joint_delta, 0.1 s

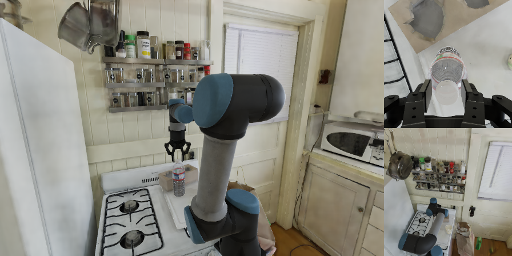R joints -194 -105 118 -103 -90 13, 395 40 272, 0 0 -100, -46 -89 0, 35. Camera -389 467 639, 81 -53 -23, -55 -84 -1

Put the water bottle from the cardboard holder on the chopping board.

R500494477528499499517
